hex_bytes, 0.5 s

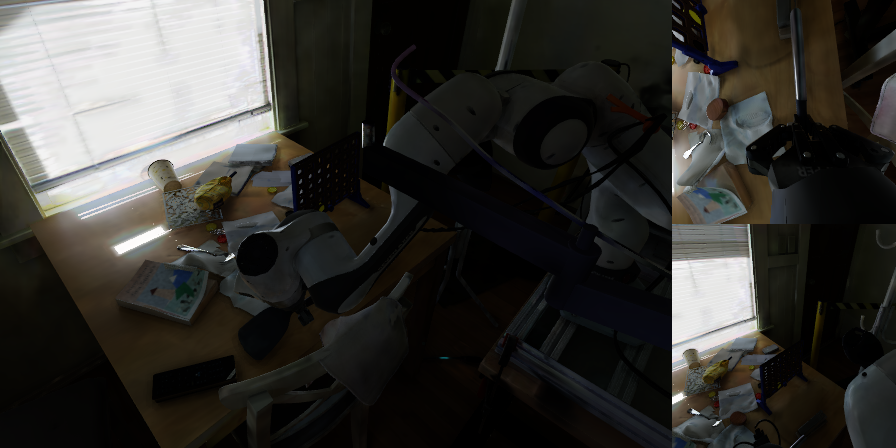R -77 740 607, 12 89 44, 57 31 -77, 18. Camera 784, 0 63 77, 100 -1 0

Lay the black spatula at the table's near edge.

7AC84D8928087FA801FED
